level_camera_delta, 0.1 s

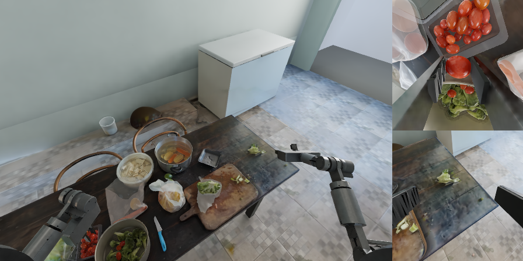R 499 825 650, -1 68 73, 100 1 1, 96. L -494 964 265, -3 98 -19, 20 19 96, 29. Base. Camera 1090, 0 71 71, 100 0 0

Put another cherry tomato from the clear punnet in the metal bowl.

R500500500 L503497500501501500499 B500500500
